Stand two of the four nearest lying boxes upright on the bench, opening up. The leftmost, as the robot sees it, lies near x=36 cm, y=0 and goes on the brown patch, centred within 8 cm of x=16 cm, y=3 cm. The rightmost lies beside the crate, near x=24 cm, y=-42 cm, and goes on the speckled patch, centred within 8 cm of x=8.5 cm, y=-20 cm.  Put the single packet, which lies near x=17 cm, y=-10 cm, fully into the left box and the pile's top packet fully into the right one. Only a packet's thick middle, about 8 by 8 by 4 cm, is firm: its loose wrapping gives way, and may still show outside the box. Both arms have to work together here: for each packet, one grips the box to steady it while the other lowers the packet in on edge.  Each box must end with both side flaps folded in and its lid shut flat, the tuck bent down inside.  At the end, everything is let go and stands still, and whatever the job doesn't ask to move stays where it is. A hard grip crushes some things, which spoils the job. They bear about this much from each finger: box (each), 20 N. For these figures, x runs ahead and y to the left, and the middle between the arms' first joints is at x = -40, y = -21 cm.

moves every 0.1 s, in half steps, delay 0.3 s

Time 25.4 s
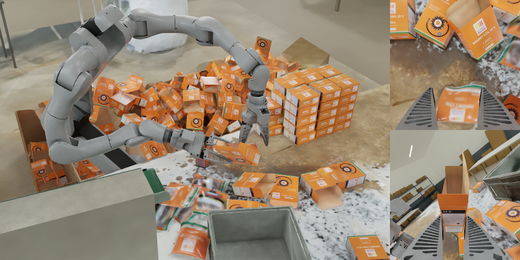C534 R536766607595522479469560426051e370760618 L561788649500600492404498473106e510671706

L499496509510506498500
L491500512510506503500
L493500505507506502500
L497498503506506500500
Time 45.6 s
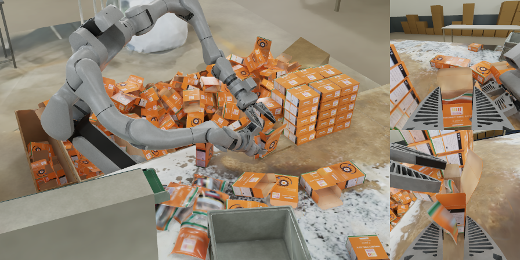C534 R573799665551562560565518426050e447738598 L580776673558548434425501434071e494672773

R495506504496498495500 L495500504
R495504504496500495500 L493500505
R495504504497500497500 L493500505
R495506504497498497500 L495500504
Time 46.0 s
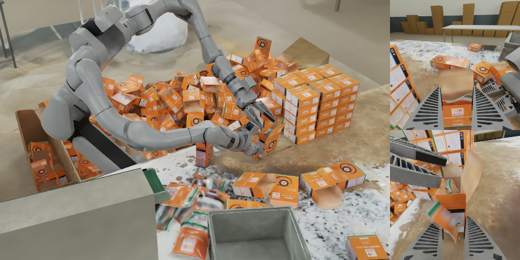C534 R572800665553562558565514426050e446739597 L579775674558547434425501434071e493672775

R495506504495498498500 L494500502
R495504504 L492500503
R493504505497500497500 L495500504
R492506503 L495500504
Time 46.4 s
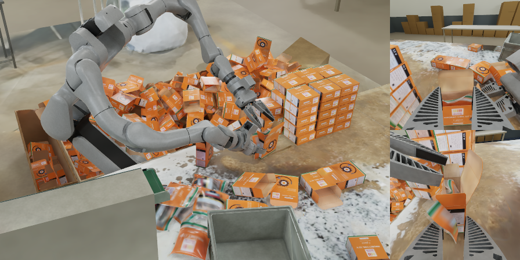C534 R572800665554562557566511425050e444740596 L578775675558547434425501434071e492672776

R492506503497500497500 L495500504
R495504504 L495500504
R495504504497498497500 L495498504
R495506504495498498500 L492500503
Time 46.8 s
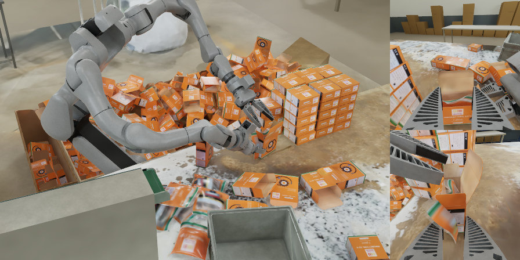C534 R571800666556562555566508425050e443741596 L578774675558547434425501434071e491672777

R495504504 L494500502
R495504504
R496504501
R496504501 L497504499
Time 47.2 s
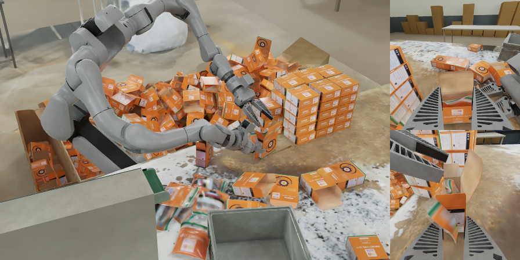C534 R571800666557562554566504425050e443741595 L577774676558547434425501434071e489672778

R496502501 L497504499
hold
hold
hold
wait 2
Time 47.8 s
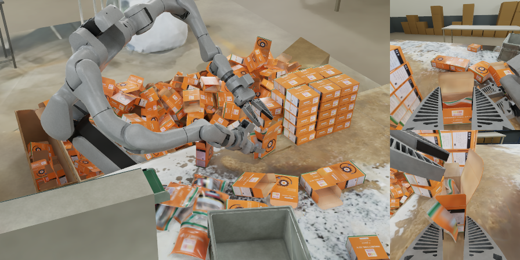C534 R571801666557562554566504425050e442741595 L577774676558548434424501435071e489672779

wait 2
L512508527510492509495
L522518556520486520495
L521502539515490512500
L530502525512494509494
L538518529516490513495
L536516504512496509491
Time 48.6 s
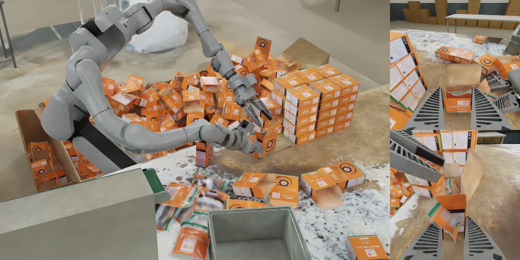C534 R570801666557562554566504425050e442741595 L578777682557557441428499430067e489669778

L525518480505500502494e533496462
L500508472502500499491
L477504479502500499494
L471498472
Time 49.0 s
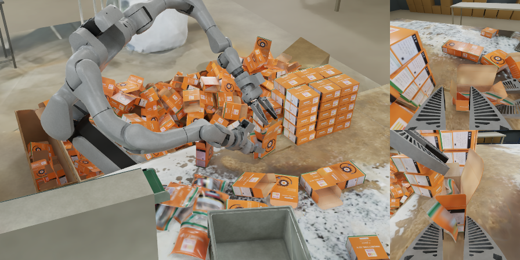C534 R570801666557562554566504425050e442741595 L586779684555565448431500427056e493664773

L473500474
L476506475
L476512475
L478516476
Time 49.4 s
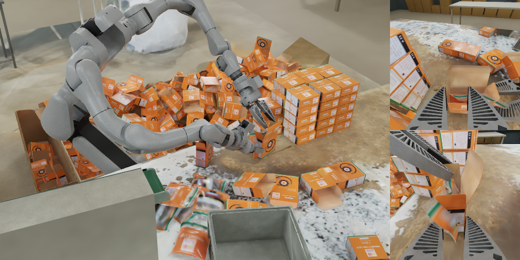C534 R570801666557562554566504425050e442741595 L582780679555565448431500427049e495664771

L479518478
L488516485
L495510493
L492482501500510500500
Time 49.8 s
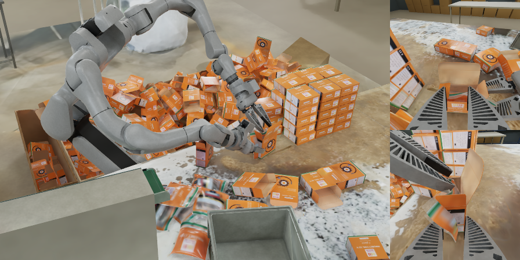C534 R570801666557562554566504425050e442741595 L578783675555565448431501427049e496665770

L487460505500518500500
L478450504499512498500
L464452500
L463476475
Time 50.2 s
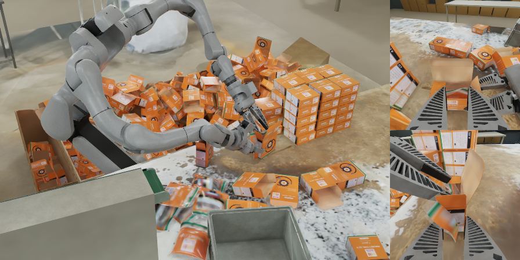C534 R570801666557562554566504425050e442741595 L574783673552566445427499431049e496666770

L478494457
L497512463
L514522476
L528512500
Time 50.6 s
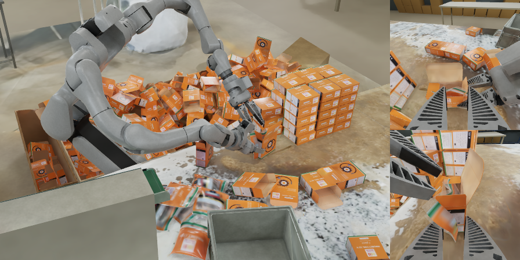C534 R570801666557562554566504425050e442741595 L568777671551565443425500433049e491664775

L525502516
L526500525
L529504528
L527510526
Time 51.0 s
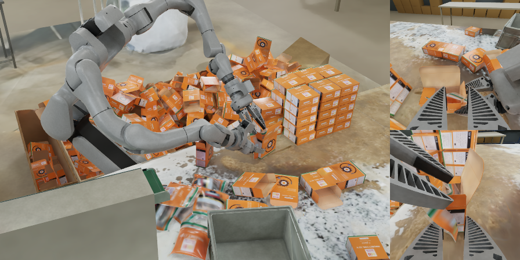C534 R570801666557562554566504425050e442741595 L570779668550565443425500434049e496664770

L523516523
L518518521
L517518517
L512514509
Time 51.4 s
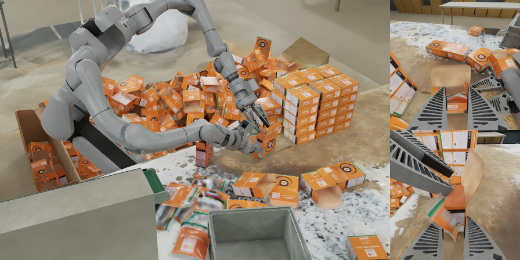C534 R570801666557562554566504425050e442741595 L575780672550565443425500434049e495664770

L506510504
L499492498488502490500
L496482499476504481500
L490480502471504479500
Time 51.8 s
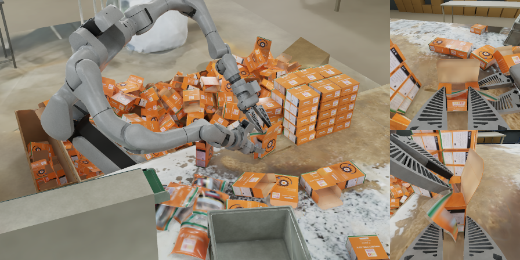C534 R570801666557562554566504425050e442741595 L578784676550565443425500433049e496667770

L493480505469502479500
L498468501472502482500
L504456494475502484500
L518440485485502488500
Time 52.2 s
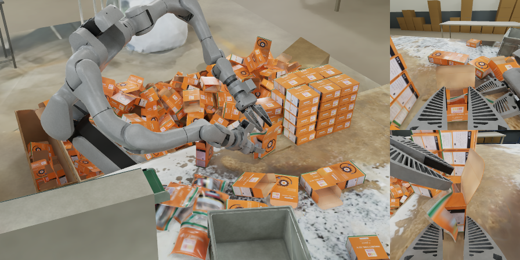C534 R570801666557562554566504425050e442741595 L578780674556548432423499436049e494674774

L523438481
L536442470
L543456465
L536490465
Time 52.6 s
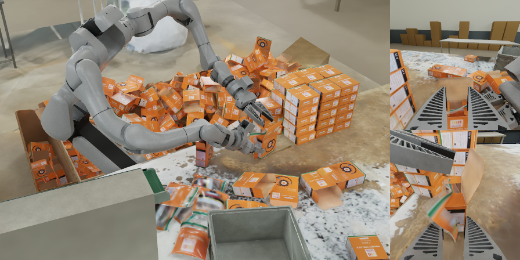C534 R570801666557562554566504425050e442741595 L579773673558533426422498437049e493679775

L533510467
L522526473
L514530480
L500530494
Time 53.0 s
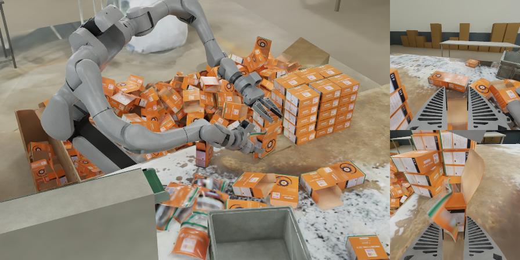C534 R570801666557562554566504425050e442741595 L587764667559532426422498437049e497675771

L492526503
L490524508
L488526509
L493516505
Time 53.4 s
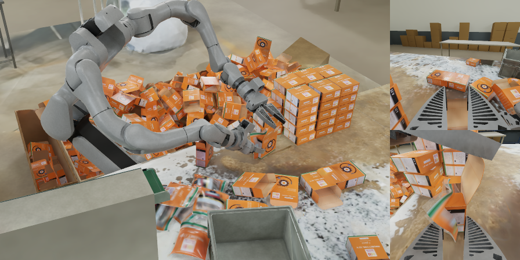C534 R570801666557562554566504425050e442741595 L590769664559532426422498437049e501678765

L498512501
L501512497
L502510495
L504506494
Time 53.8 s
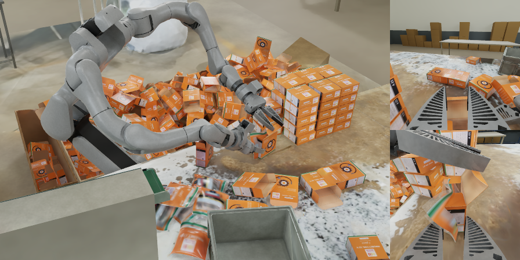C534 R570801666557562554566504425050e442741595 L588774665559532426422498437049e502680765

L504506492
L505506492
L506506493
L503502497
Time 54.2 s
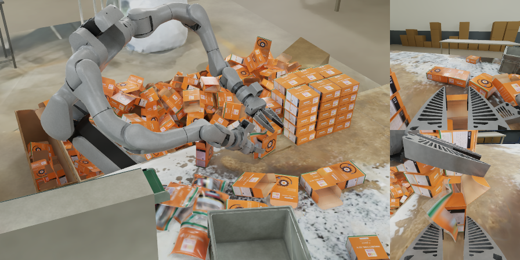C534 R570801666557562554566504425050e442741595 L589776665559532426422498438049e503682763

hold
hold
hold
L512494509512500509500
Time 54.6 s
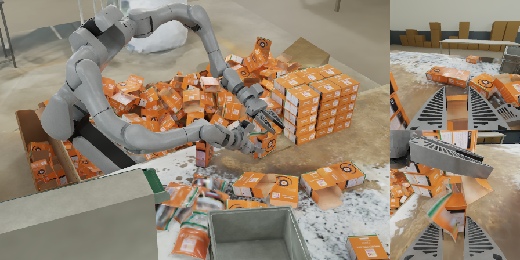C534 R570801666557562554566504425050e442741595 L590776664559532426422498438049e503682762

L524486519526498518500
L533478526533498520500
L536472523532498518500
L530480506531500521500
L527492499532500523500
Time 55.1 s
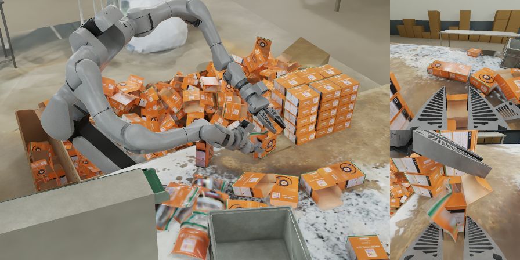C534 R570801666557562554566504425050e442741595 L592777666555546430422498437049e503674762

L524504489532500523500
L519514487532500523500e527470405
L514520486532500523500e525486395
L506534493533498526500
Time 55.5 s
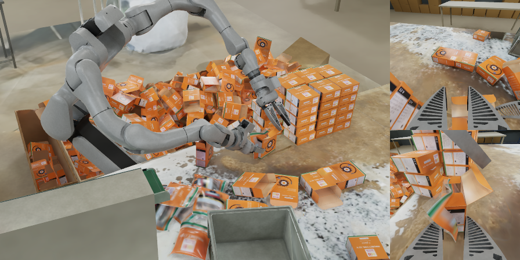C534 R570801666557562554566504425050e442741595 L597776668546568444424499435049e505661753

L501534497530500525500
L499530498527500522500
L492516503517500513500
L487502505508500505500
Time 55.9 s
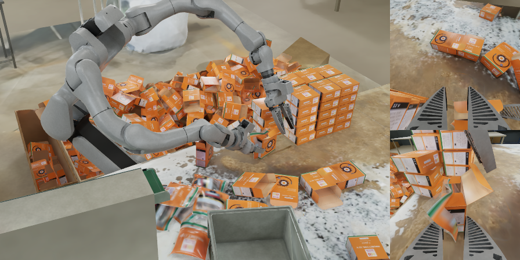C534 R570801666557562554566504425050e442741595 L600779667535584459425499434049e509657734

L486492514
L485484516
L483482523
L480482527
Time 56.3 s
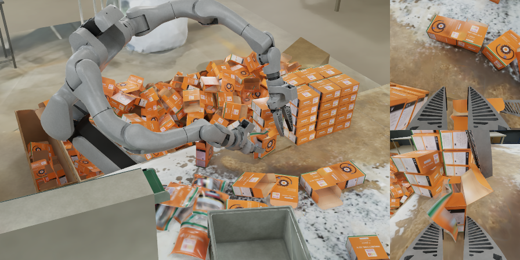C534 R570801666557562554566504425050e442741595 L599782668526592470425500434049e510660718

L477488530
L476492532503500501500
L476492528506500504500
L474494527508500505500e497492514
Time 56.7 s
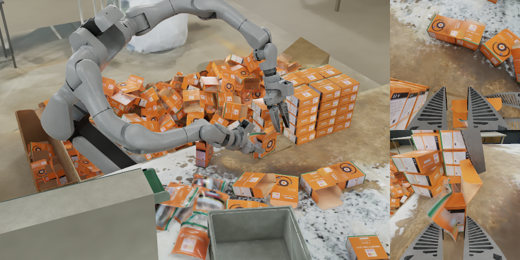C534 R570801666557562554566504425050e442741595 L595780671526592470425500434049e509655724

L473504525512500509500e501502497
L476512528513498512500
L479520525513500512500
L485522518514500510500
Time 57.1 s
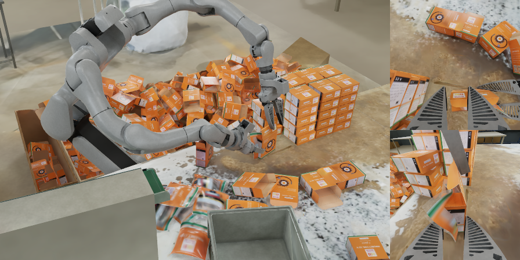C534 R570801666557562554566504425050e442741595 L589779676522594474424500434049e508653727

L488524515514500508500
L490524512512502509500
L495520510507500506500
L499514504
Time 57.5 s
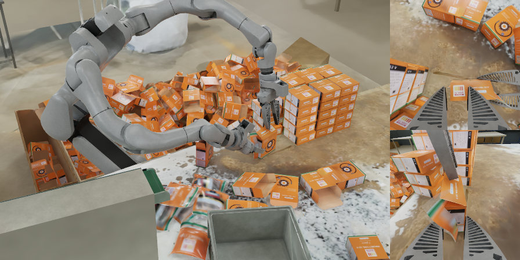C534 R570801666557562554566504425050e442741595 L585782680515597481425499434049e509655722

L498482507
L496454508
L498436507
L499432509
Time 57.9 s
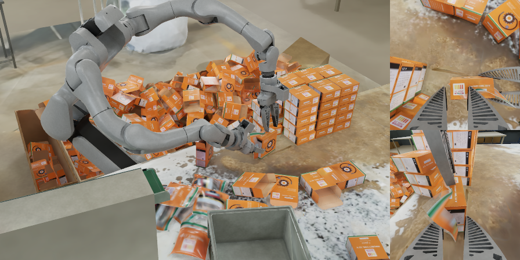C534 R570801666557562554566504425050e442741595 L584785681511598485425499434049e509658716

L503458509
L505482507
L503496508e500498511
L502496506
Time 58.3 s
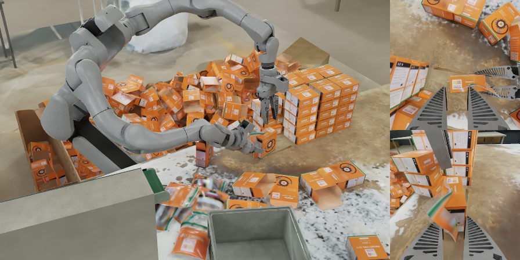C534 R570801666557562554566504425050e442741595 L583775681511598485425498434049e507652717

L501502508
L501502508
hold
hold
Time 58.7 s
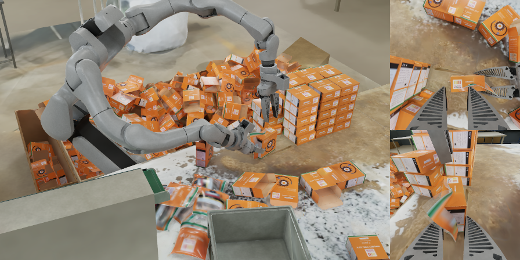C534 R570801666557562554566504425050e442741595 L583773681511598485425499434049e507652718

hold
hold
hold
hold
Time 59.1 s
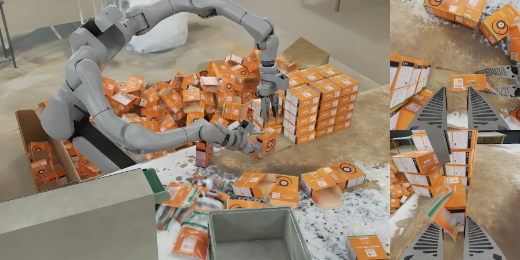C534 R570801666557562554566504425050e442741595 L583774682511598486425499434049e507652719

R500500500500500500528
R500500500500500500528
R500502500500500500516
R500502500
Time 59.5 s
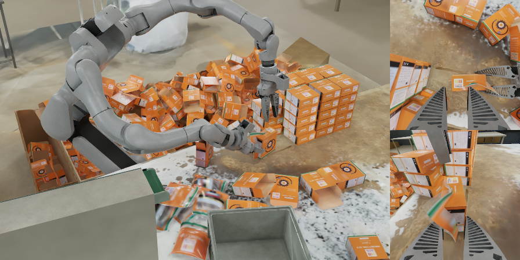C534 R570801666557562554566504425056e442741595 L583773682511598486425499434049e507652719

hold
hold
hold
R493492494
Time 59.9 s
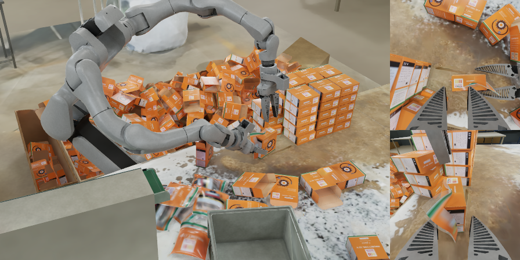C534 R571801666557562554566504425076e442741595 L583773682511598486425499434049e507652719

R487484488
R486482484
R484484485
R482482485
R484484485
R487484488501500502512 L499488498499502498508
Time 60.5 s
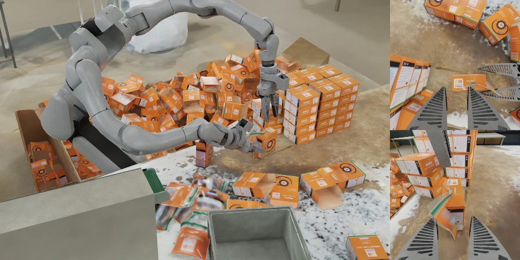C534 R569798664557562554567503425076e441741592 L583773682511598486425499434049e507652719

R488480491501500502512 L499476498499502498508
R489478493500500500507 L503466497499502498505e489478493
R490476491 L501464497e490478489
R493486492 L502470489
